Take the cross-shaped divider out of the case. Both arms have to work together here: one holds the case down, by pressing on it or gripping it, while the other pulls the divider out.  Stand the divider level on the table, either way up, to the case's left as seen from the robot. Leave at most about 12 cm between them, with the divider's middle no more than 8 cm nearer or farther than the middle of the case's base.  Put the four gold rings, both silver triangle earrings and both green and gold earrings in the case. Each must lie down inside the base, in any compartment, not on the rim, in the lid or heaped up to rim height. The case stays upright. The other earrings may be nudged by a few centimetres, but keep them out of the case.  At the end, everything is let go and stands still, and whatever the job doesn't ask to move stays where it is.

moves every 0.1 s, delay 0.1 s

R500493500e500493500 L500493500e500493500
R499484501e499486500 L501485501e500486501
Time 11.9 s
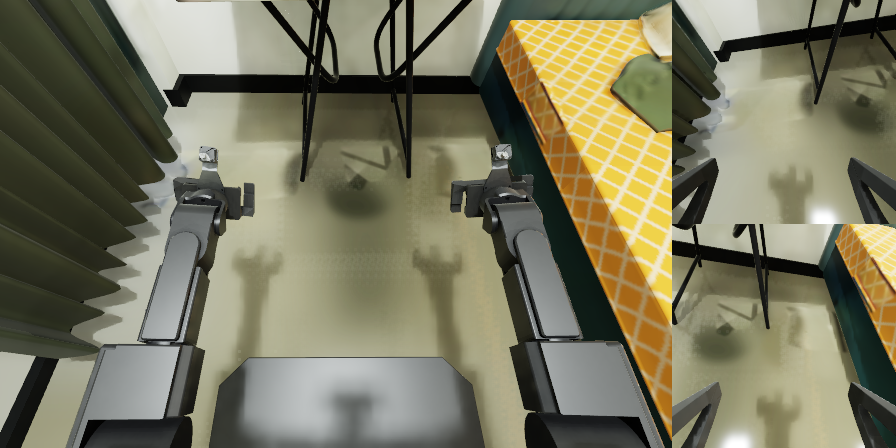C560 R579626351514552584598482495099e580602233 L441627353492554584599515499099e432603235

R499477501e499480500 L501478501e500479501
R499472500e500474500 L501473500e500474500
R499468500e500469500 L501468500e500469500
R499464501e499466500 L501465500e500465500
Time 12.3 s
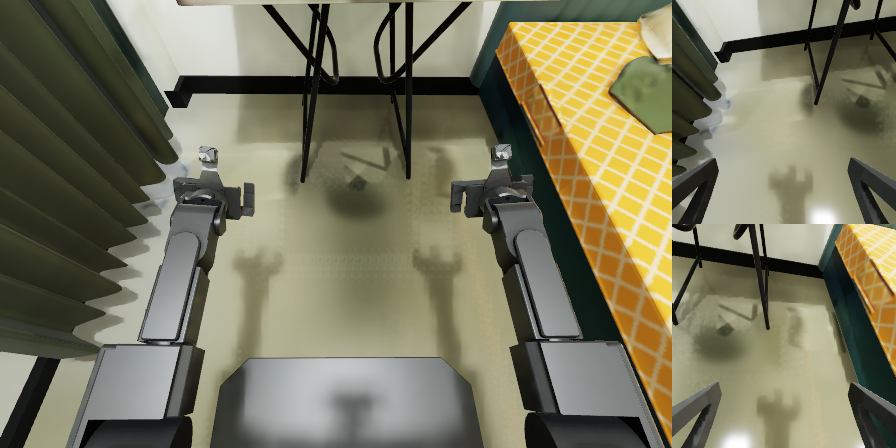C560 R578629350513553584598482497099e581605232 L440629349491554584599515501099e433606232

R499461501e499462500 L501461501e500462501
R499457501e498458500 L501459501e500458501
R499456501e498454499 L500458501e501454500
R500456502e498450499 L500458501e502450500
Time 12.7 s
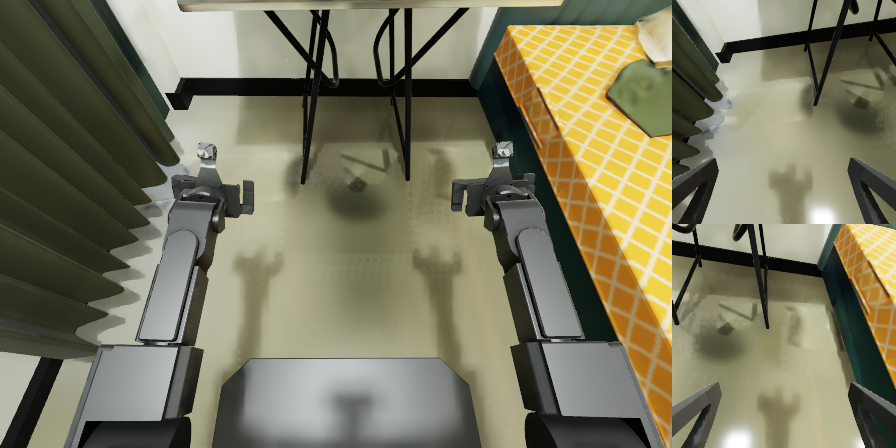C561 R573624345513554583598482496099e576603227 L435624345491554583599515500099e427603228

R499456502e498446499 L500458502e503446500
R498456502e496443499 L500459501e504443499
R497454503e495439499 L500458502e505439499
R497454503e493436499 L501457502e506435499
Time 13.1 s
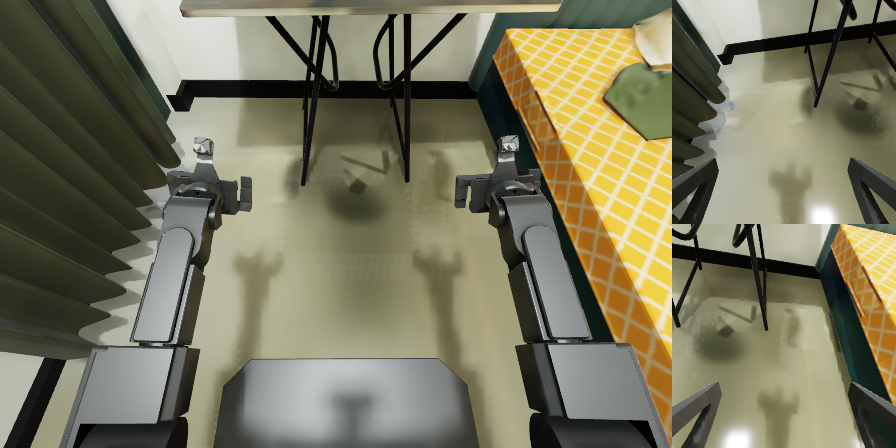C560 R578618348513554583598482496099e582599231 L439618348491555583599515501099e431600231

R498460504e492439499 L500463503e506438499
R498467504e491442499 L500469504e508442499
R498466504e490439499 L500467503e508438499
R499469503e491442499 L500470502e508441499
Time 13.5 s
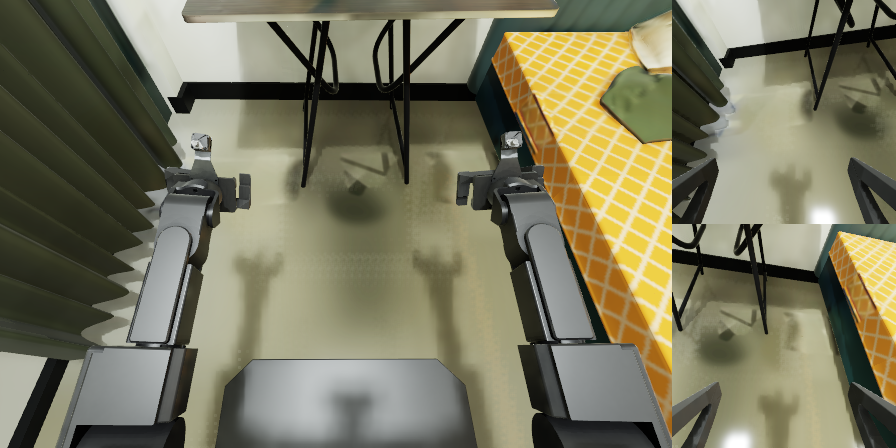C559 R582615349513553584598482496099e587599232 L444616349491554584599515501099e435599232

R498465503e490438499 L500466503e508437499
R499468503e490441499 L500470503e508440499
R499464503e490437499 L500466503e509436499
R499467503e490440499 L500469503e509439499
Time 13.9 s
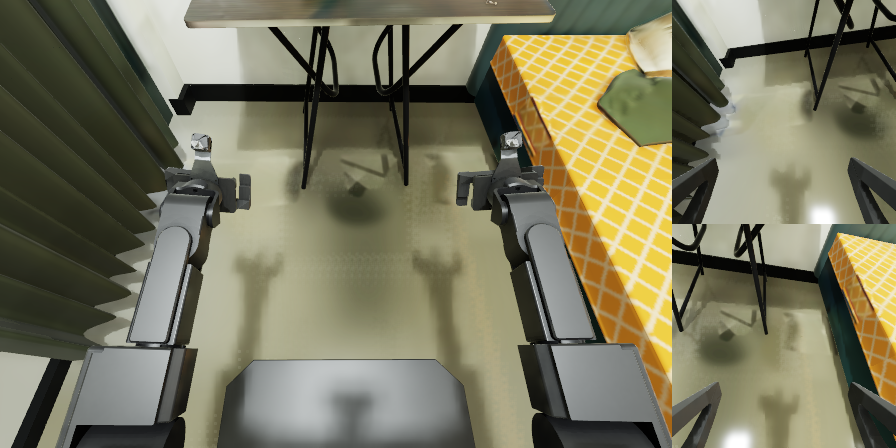C560 R581622351513554583598482497099e587605234 L443623350490555583599515501099e435606233

R499470504e490443499 L500471503e509442499
R499466504e490439499 L500468503e509438499
R499469503e491441499 L500470503e509441499
R499464503e490438499 L500466503e509437499
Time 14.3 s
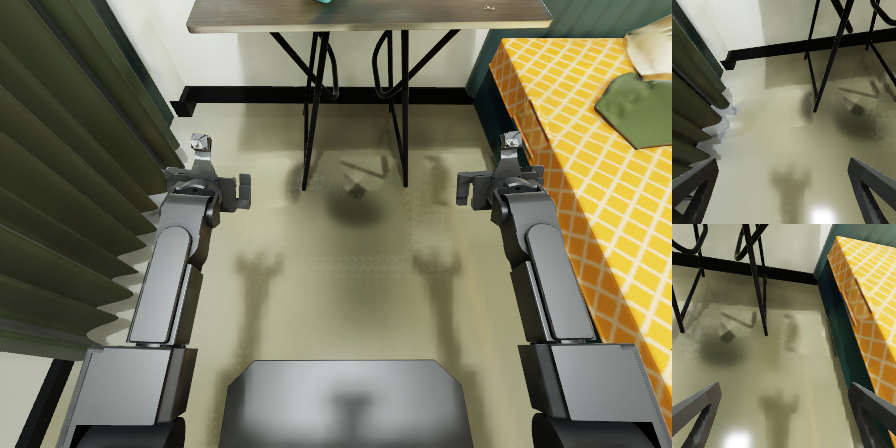C560 R574624350513553584598482497099e580608233 L436625349491554584599515501099e428608232

R499468503e491441499 L500469503e509440499
R499464503e490437499 L500465503e509436499
R499467503e490440499 L500468503e509439499
R499470504e490443499 L500471503e509442499
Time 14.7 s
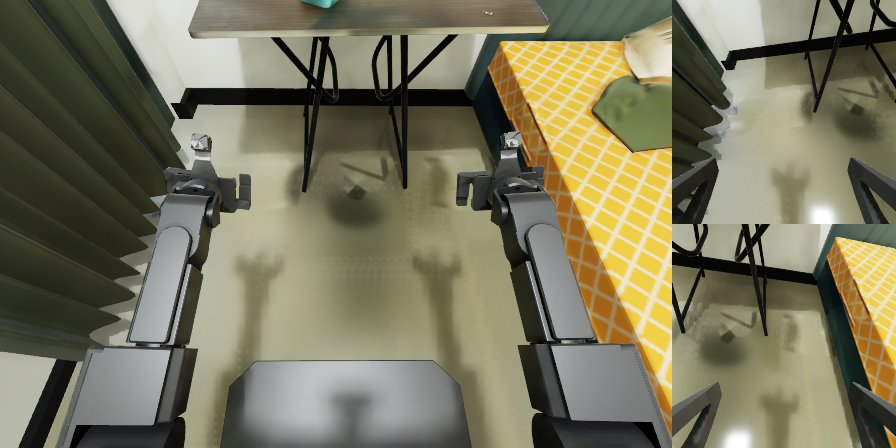C560 R577620350513554583598482497099e582603233 L439620349491555583599515501099e430604233

R499466503e490439499 L500468503e509438499
R499469503e490442499 L500470503e508441499
R499464503e490438499 L500466503e509437499
R499468503e491441499 L500469503e509440499
